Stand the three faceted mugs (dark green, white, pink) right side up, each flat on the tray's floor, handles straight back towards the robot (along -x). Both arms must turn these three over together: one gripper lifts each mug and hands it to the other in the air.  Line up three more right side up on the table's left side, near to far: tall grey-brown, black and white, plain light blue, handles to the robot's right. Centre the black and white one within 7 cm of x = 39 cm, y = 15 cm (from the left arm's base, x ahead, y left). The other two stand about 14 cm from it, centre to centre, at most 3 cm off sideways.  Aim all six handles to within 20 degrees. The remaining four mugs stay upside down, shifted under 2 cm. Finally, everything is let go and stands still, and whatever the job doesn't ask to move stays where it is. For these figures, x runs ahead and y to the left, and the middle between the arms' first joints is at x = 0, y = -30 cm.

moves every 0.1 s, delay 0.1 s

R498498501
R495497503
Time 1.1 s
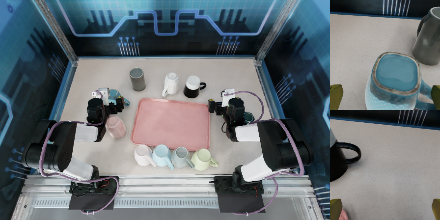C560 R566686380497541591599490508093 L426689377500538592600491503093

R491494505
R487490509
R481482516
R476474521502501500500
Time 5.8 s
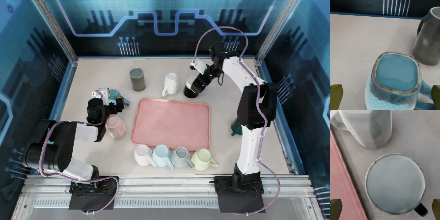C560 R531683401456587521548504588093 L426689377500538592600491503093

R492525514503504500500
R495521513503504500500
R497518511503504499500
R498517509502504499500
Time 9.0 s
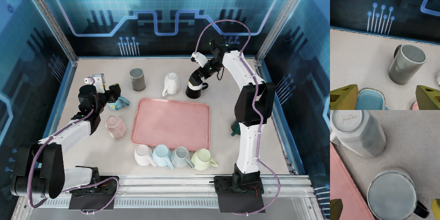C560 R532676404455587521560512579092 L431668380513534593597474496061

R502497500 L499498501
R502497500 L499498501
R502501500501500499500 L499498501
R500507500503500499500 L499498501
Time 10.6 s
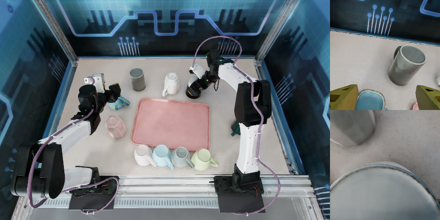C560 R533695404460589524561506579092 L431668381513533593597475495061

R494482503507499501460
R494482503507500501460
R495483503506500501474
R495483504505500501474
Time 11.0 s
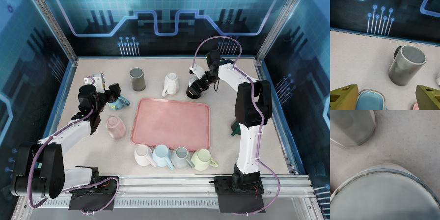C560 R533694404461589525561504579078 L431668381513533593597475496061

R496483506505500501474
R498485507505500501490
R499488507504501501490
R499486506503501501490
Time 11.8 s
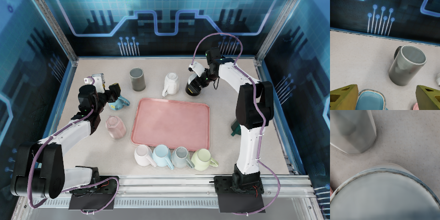C560 R532688405460587530560500580078 L431668381513533593597475496061

R501489497
R501495495497500500490
R501499495496500500490
R501499495497500500490
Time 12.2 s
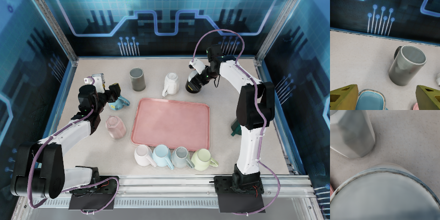C560 R532685406460586531560499580078 L431668381513533593597475496061

R501498496
R501499497
R501498498
hold
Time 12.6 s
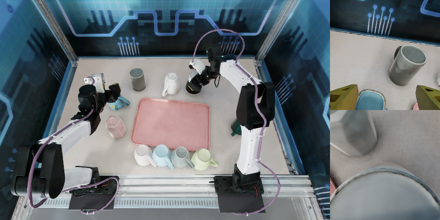C560 R532684405460587530560501580078 L431668381513533593597475496061

hold
hold
hold
hold
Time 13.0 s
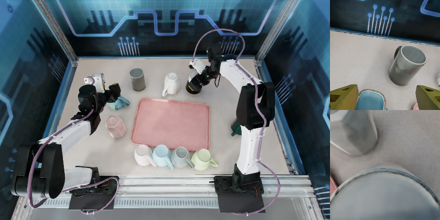C560 R532684405460587529560501580078 L431668381513533593597475496061

hold
R499491500 L505499499500501497500
R499480500 L509499498500503494500
R501467499499501501490 L514498497499505489500
R503459496498502502490 L520497496499507486500
R504464492496502502490 L522497496499508485500
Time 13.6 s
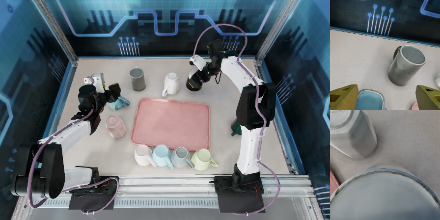C560 R532677406460586531561500580078 L432668381514533593596472496061

R508468483491507506490 L527496494499510482500
R513469475487511509490 L531495493498512480500
R513477476487511508490 L528496493498511482500
R508478476486512511490 L531496492497513481500
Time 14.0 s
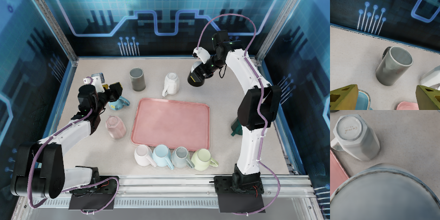C560 R534666404458586529566507575078 L435667380522531593591459492061

R501479476485513513490 L535496490497514479500
R491483475482514516490 L538495489497515477500
R485484475480515517490 L540495488496516477500
R478486477479515518490 L538495487495516477500
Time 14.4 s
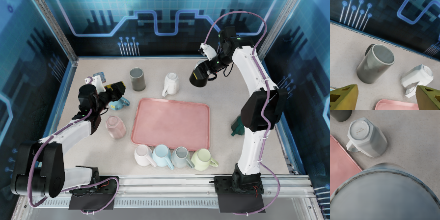C560 R536660399453585524573523564078 L442665380534527590582444486061

R474487478479514518490 L537496485495516477500
R471489479478514518490 L537495485495516477500
R468490478478514518490 L536495484494516478500
R466490479477513518490 L535495483494516478500
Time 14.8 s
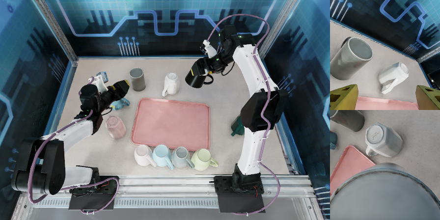C560 R532657395444581518577544546078 L450663379548521585567429480061

R467489479477513518490 L534495482494516479500
R469487480476513518490 L533495482494516479500
R470486481476513518490 L532495482493517480500
R470485481476513518490 L531493481493516481500
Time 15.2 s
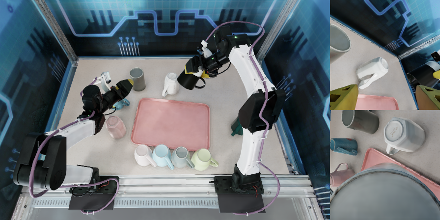C560 R525655392435575512575562524078 L457660377559513579551417476061

R470484482476513518490 L530492481493516482500
R469483482476512518490 L529492481493516482500
R469485484476511518490 L528493481493516483500
R469487487475510518490 L527493481493516483500
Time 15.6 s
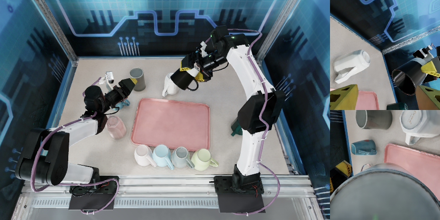C560 R519651388426567507567574500078 L464657375568506573534409476061

R469488489475510518490 L527492480494516484500
R469487490475510518490 L525492480494515484500
R469487490475509518490 L524491481494515485500
R470484491475508517490 L522492481494514487500
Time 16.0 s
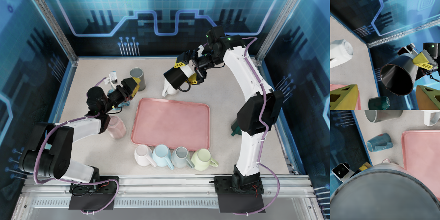C560 R512649384419558503556579474078 L470654373575498566518404477061

R473482493478507517490 L520494482494513489500
R479485494482505514490 L517496484495512491500
R482487494484504513490 L514498485495510493500
R484488495486502511490 L513499487496509495500
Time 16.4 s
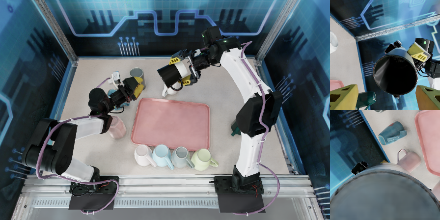C560 R506646382413549500544577454078 L473652371579492561506402479061

R485490495488501510490 L513499487497509496500
R485491495489500510490 L512500487497509496500
R487493496492500509490 L511502489497508497500
R488494495492499509490 L511501489497508497500
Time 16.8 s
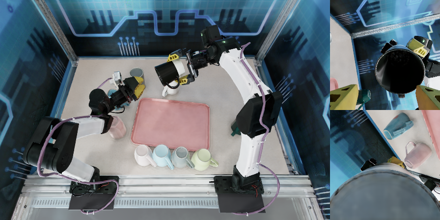C560 R504644382410544499537573443078 L475651370580489558501402480061

R488494495492499508490 L512501488497508497500
R488493495493499508490 L512501488497508497500
R490495495495498507490 L511501489497507498500
R492497495497497506490 L509502490497506499500
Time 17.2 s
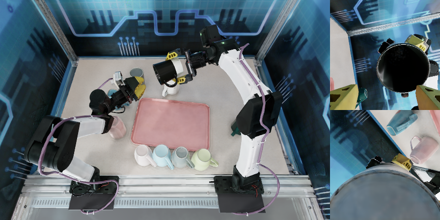C560 R502642381409541499532570437078 L476650369581487557498402481061

R493498495498497505490 L509503491498506500500
R494499496499497505490 L508503491498506500500
R494499496500496505490 L508503491498506500500
R494499495500496505490 L507503492498505500500
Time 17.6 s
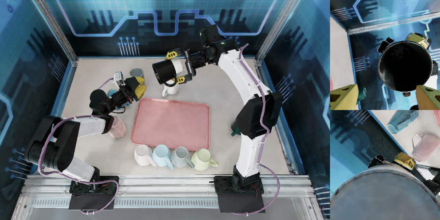C560 R501642381408540499531569435078 L476650369582487556497402482061

R495500496500497504490 L505502494499503500500
R496500497500498503490 L502502497
R498499499 L500502498
R500498500 L499502499
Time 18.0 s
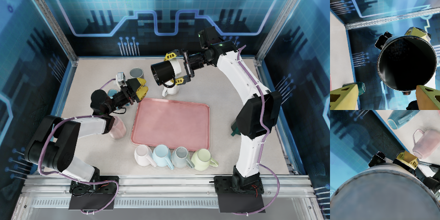C560 R500642380407537496530570435078 L478650367584488553497402483061

L499502500
L499502500
L499502500
R501502501 L499502500
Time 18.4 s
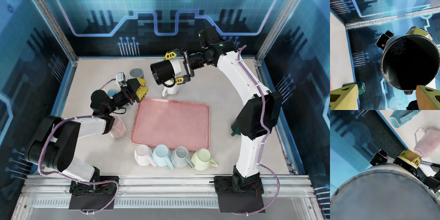C560 R499641380407535496530571436078 L478650367584488552497402483061

R501502501
R501502501
R501502501
R501502500
R501502501 L505499504499500499500
L510499506498500498500
L520499510494501496500
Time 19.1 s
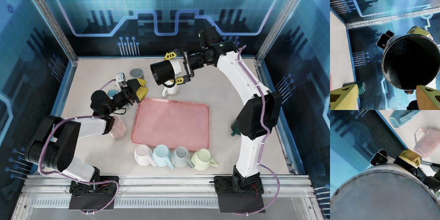C560 R499642380407536496530571436078 L479651366585488552497401484061

L525494514493501494500
L519489516495499494500
L515487518497497495500
L512489519498496496500
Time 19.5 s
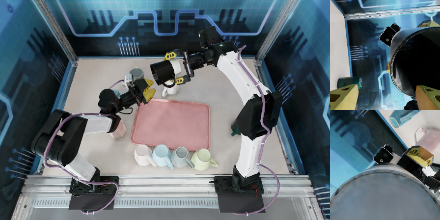C560 R499642380407536496530571436078 L486653367587489549493401490061

L513489519499496497500
L509491516499496498500
L508492515500496499500
L507494515499496499500
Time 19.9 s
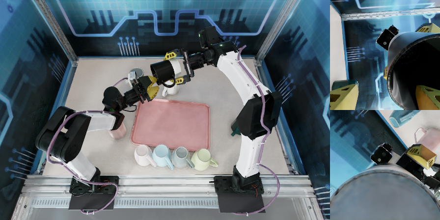C560 R499642380407536496530571436078 L490651369586487549491401490061

L509495515499497500500
L507496515499497500500
L507495515498497500500
L508497515498497500500
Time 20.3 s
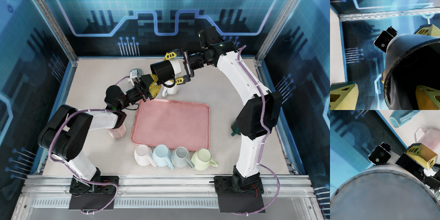C560 R499642380407536496530571436078 L492650371586486549490401490061

L508497513498497500500
L505498512498497501500
L503499511498496501500
L502498511498496501500
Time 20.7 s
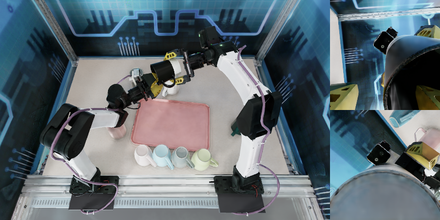C560 R499642380407536496530571436078 L493650372586486549490401490061

L502497511499497500500
L502497510499497500460
L501498508499497500460
L500501505499498501460
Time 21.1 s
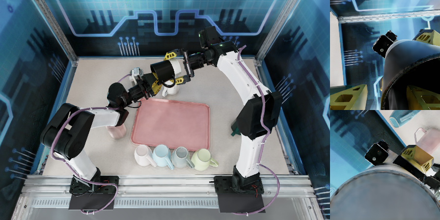C560 R499642380407536496530571436078 L494649374585486551490401490032

L500502503499499501479
L500500501500500501493
L500499500502500501494
L500498500503500501495
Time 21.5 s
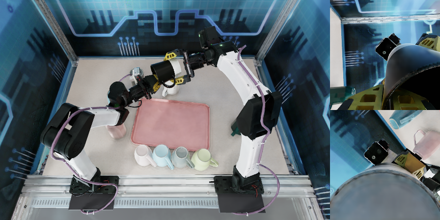C560 R500642380407536496531572438078 L494650375585488552490401494006

L500498499503500501495
L500498499
L500498499
L500498499
L500498499
L500498499
L500498499
L500498499
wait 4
L500498499
hold
R499499499498500500516
R499499499498500500516
R500499499499500500513
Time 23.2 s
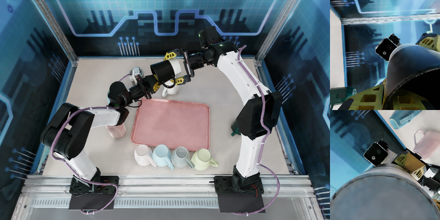C560 R500641380407536497529570435086 L494649375585487552492401489006

R499503498504497500500 L499503501494501497495
R498503498507496500500 L500505501491501497495
R498503498507496500500 L500505501490501496495
R504501498507496500500 L494507501490501496495
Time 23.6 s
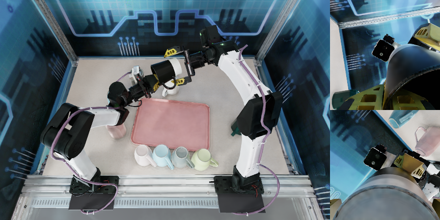C560 R500641380407536497528567431093 L494648375585486551494402483006

R511499499506496500500 L488510500491501497496
R522496500504497500500 L477514499492501497495
R532494502503498499500 L467518498493500498496
R538502500507498498500 L459515499492498499496
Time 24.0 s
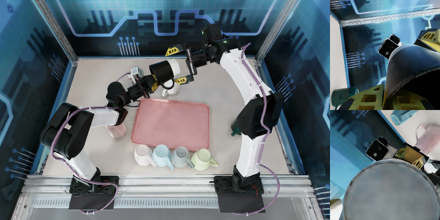C560 R503637379406534495529570435093 L491651375585488552493401487006

R542517501511498494500 L458502500493498498496
R535542498515497490500 L459485500494496498496
R526552494521496488500 L460474498494495498496
R519560490525495487500 L460466496493493499496
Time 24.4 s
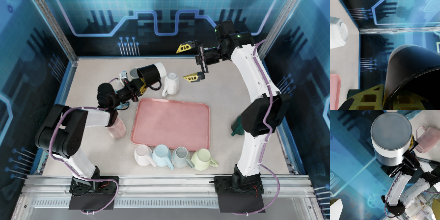C560 R512636379406533496529575441093 L476659378580499559498400500006

R516554491533495487500 L460467496492492500496
R513547496540495487500 L460475497489490502496
R511546500543495487500 L459480500487489504496
R508548504543495486500 L459480502487488505496
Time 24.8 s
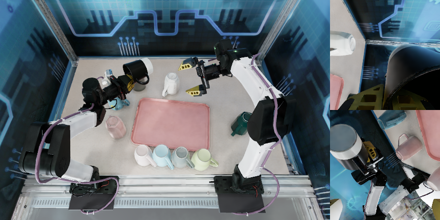C560 R515649373407537496535582455093 L462655378573509568502401512006

R503550505542495485500 L457477502487487505496
R497550506542495485500 L456477501488486506496
R493548507542496484500 L455478499487485507496
R489545509542497485500 L454480497487485507496
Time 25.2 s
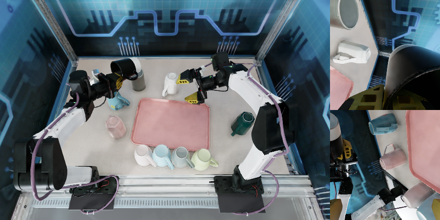C560 R513661369410543500542589481093 L449654379562528574507405530006

R486541512543498485500 L455482495486485508496
R482539515543499485500 L455483493486485508496
R480536518543500486500 L455483491486485508496
R478534521542500487500 L456484490486485509496
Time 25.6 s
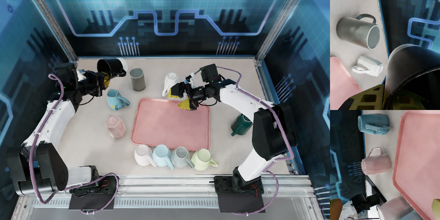C560 R504671365413549504549587508093 L434654378547547575510413549006

R478532522541501487500 L456488489485485509496
R477532525540503487500 L456493489484486509496
R476536526538504487500 L456500489482486508496
R476540530537506486500 L457506488480486508496
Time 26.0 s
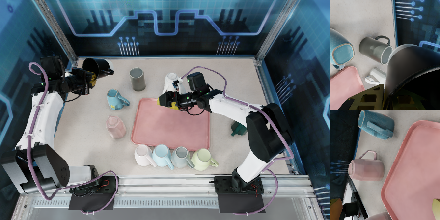C560 R492675364414550512551578536093 L420652375530564571511424564006

R477539534537507486500 L458507486480486508496
R478532541538509486500 L460507485480486509496
R480525547538511486500 L460508485481486509496
R482515556538514486500 L462511485480487509496
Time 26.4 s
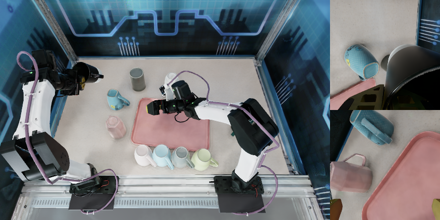C560 R480684365418553521555564553093 L408656371515581557510442581006

R483504564539516487500 L462514484479487509496
R487498568539519486500 L465517483479487509496
R491498568537520485500 L466519481478487509496
R497499566535522484500 L469522480478487509496
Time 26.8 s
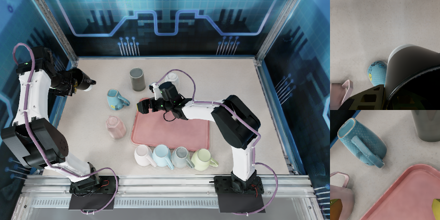C560 R470685375423551539562545564093 L398662368502592538507462592006

R502500561532522483500 L472522481480488509496
R508501551527520485500 L477517483484489507496
R512501544524520486500 L482514485488490506496
R514501539522519487500 L485511489492491505496
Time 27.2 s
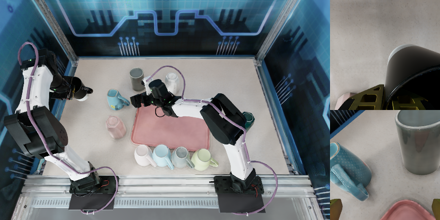C560 R464684385432548556572526564093 L392671363494598519505481598006

R513501536520518488500 L487510491494491504496
R513501533519517488500 L489511491494491503496
R514501530517515489500 L490512491494491502496
R516501527516515490500 L492513491495491502496
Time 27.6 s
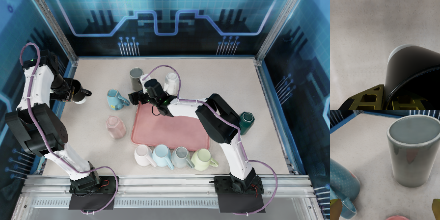C560 R462683391440545566578515561093 L389673363490599514504486599006

R516502525515515490500 L493513491496492501496
R516503525515515491500 L494514492497492501496
R515503524514514491500 L493514494498492501496
R516503522513513491500 L493512496499492502496
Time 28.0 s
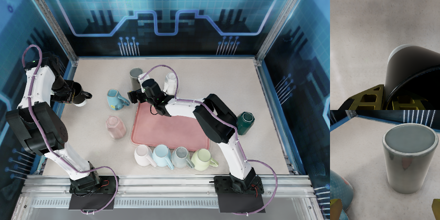C560 R462683392444544570581510558093 L389676361490599511504489599006

R516502521512513492500 L493509497499492502496
R517502519511512493500 L493506497500492502496
R517504517511511493500 L493505497499492501496
R517505516510510493500 L494505496499492501496
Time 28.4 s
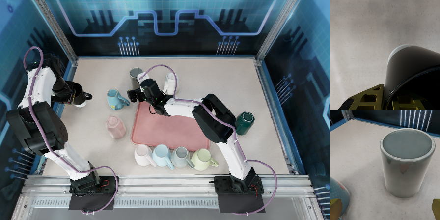C560 R462682394446543572582508557093 L389677361490599511504489599006

R517505516510510493500 L494505495499492501496
R516505514508510494500 L495505496499493501496
R515502512507509495500 L496503497499494501496
R513499509505508497500 L498501499500496500496
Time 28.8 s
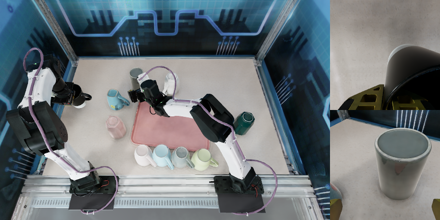C560 R463683395449541576584502555093 L388678360488599510500490599006

R511499507504507498500
R509501504501505498500
R507504501500503498500
R505506499
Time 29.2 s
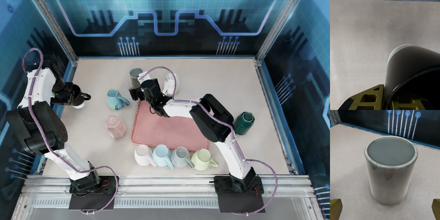C560 R465681397454537580586498550093 L387678360488599510496490599006

R503505499
hold
hold
hold
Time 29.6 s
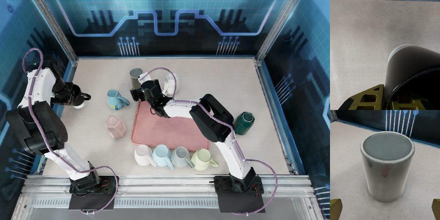C560 R466683397455538581587497549093 L387678360488599510496490599006

R497502504 L500505500
R494504509 L500510500
R490506517 L500518500
R486506524 L500522501
R485506530 L500523502
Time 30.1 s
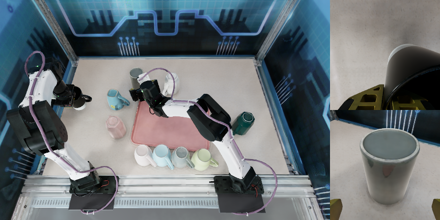C560 R464685400455538581587497549093 L388682359488599509496491600006

R486508532 L499521504
R487511528 L499517505
R488514523497498498500 L499514506
R489513517496497498500 L499511505
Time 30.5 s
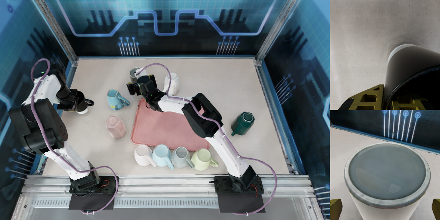C560 R459687410457535583588498547093 L388690359489599508496492600006

R490511514496497498500 L499509505
R492509511496497498500 L499507504
R494507510497497499500 L499506503
R496506506497497499500 L500505502
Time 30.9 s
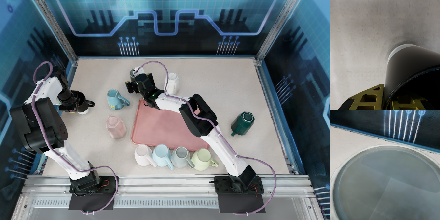C560 R456690414457536583588498547093 L388693360488599509496490599006

R498505503497497499500 L500504501
R498503501497497499500 L500503501
R497501501498497499500 L500503501
R497501501498497499500 L500503501
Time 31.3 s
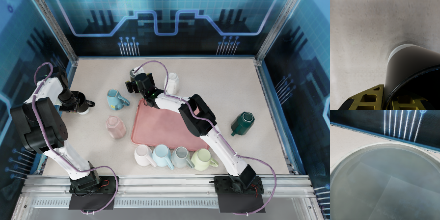C560 R456691415457537582588497547093 L387693360488599509496490599006

R497500502498497499500 L500503501
R498501501498498499463 L501503501500500500536
R500503501499499499463 L501503500500500500536
R500503499499499500479 L501503498499500500523
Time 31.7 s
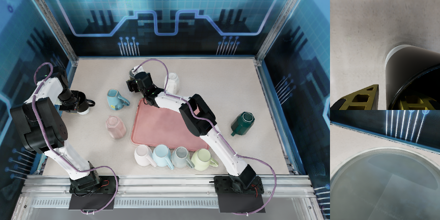C560 R456690416456538581587498549078 L387693361487599511496488599028

R500503499499500500478 L503503495
R500504499499500500478 L503502495
R500503499 L502501495
R500495499 L502498495
R500487499 L502494496
R500472499 L502489496
